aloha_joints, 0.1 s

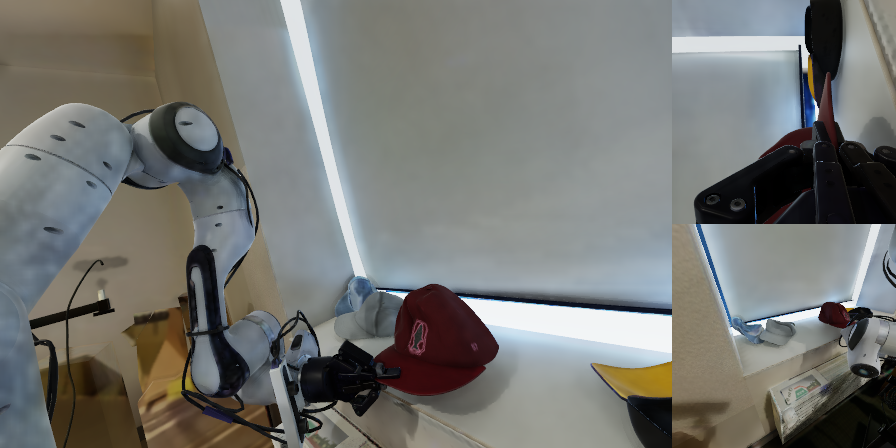R joints 2 37 5 -142 -100 87 87, 426 -205 77, 29 -96 2, 1 -1 -100, 4. Camera 43 -472 340, 78 62 2, 61 -76 -25
[0.038, 0.646, 0.095, -2.479, -1.737, 1.521, 1.517, 0.04]

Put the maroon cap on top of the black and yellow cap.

[0.033, 0.482, 0.109, -2.582, -1.719, 1.550, 1.450, 0.00]
